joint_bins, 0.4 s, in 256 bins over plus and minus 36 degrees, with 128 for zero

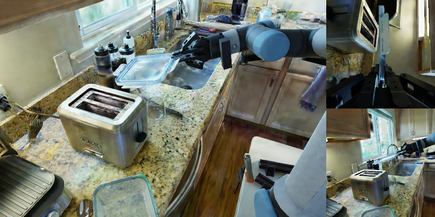R joints -245 -88 116 -108 -16 -190, 529 -245 313, 85 46 -26, 23 12 96, 9. Camera 279 372 628, 34 -70 -63, -90 -44 0

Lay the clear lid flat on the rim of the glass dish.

149 129 125 198 120 57 0
